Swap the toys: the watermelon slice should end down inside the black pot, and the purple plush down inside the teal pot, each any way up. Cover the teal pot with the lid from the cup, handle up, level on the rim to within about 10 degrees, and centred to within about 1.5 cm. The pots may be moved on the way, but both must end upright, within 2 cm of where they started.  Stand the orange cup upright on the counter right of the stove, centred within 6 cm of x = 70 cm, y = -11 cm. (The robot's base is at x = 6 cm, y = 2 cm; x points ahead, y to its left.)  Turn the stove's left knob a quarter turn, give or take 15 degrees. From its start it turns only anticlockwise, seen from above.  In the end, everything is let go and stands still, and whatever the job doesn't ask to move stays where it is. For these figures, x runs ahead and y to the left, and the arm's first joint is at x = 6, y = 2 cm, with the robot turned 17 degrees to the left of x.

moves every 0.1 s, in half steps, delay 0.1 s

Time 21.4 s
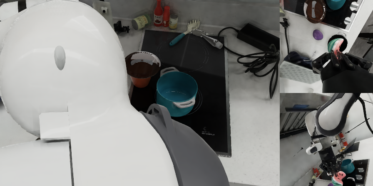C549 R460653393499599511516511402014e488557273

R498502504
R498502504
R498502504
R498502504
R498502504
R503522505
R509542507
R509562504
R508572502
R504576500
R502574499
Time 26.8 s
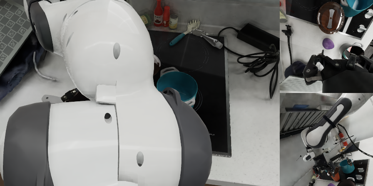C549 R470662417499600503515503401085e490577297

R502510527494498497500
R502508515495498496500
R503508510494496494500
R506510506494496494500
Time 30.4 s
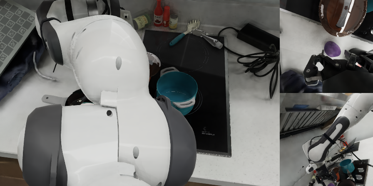C549 R470680421501600499518499402085e489590305

R499506510
R498506508
R499504505
R499500505
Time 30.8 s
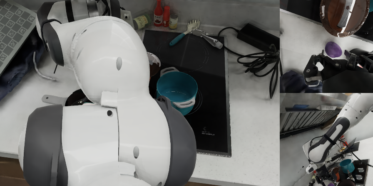C549 R470681421501600500517500401085e489590305

R498498504
R498498504
hold
hold
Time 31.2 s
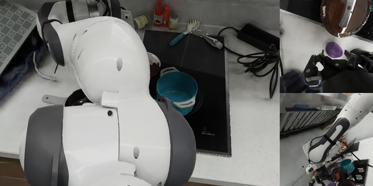C549 R470681422500600500517500401085e489590306

hold
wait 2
R501498497
R501498497
R501498497498500501460
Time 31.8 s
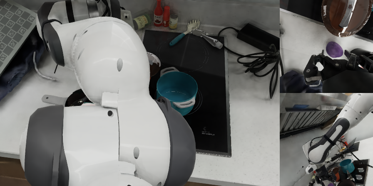C549 R470681422500600500517500401085e489591306

R501498495498500501460
R501500495498500501460
R501500495498500501460
R500500496498500501460
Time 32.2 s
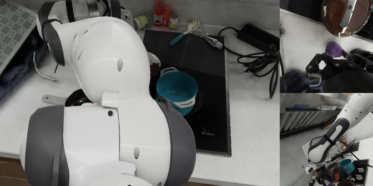C549 R470681422500600500517500401053e489591306

R500500496498500501460
R500500496498500501460
R499500498500500500467
R499502498500500500476
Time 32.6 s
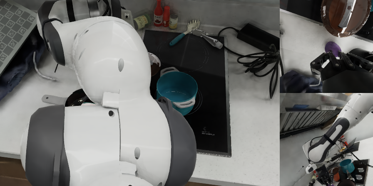C549 R470681422500600500517500401025e489591306

R499502498500500500476
R499502498500500500476
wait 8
R500474493
R500448488
R502406487
R501368486
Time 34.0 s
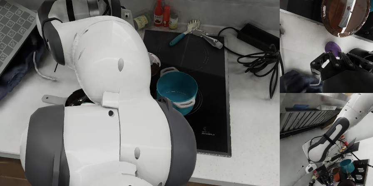C549 R470678422500600500516500401025e489589305

R500348488
R500342493
R519368489
R536398486501500502490
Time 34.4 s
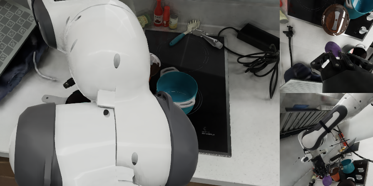C549 R471660420501600500515500401025e489584302

R573440478499500503490
R605468470498502501490
R640486454498504501490
R662494439
